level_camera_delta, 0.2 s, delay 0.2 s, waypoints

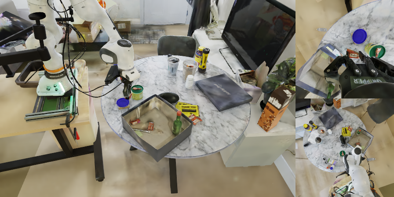R -123 763 849, -3 100 1, 13 -1 99, 45. Camera 907, 0 68 73, 100 1 0

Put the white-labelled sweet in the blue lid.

R465530542499501498460
